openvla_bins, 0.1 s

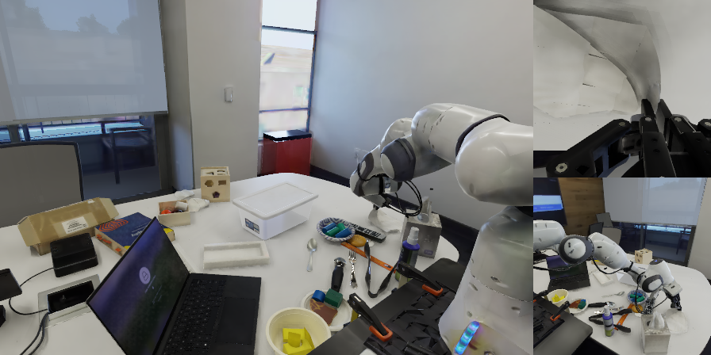R 494 131 1394, 18 69 70, -65 -45 61, 9. Camera 662, 4 -93 -36

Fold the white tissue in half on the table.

128 119 124 123 136 132 1
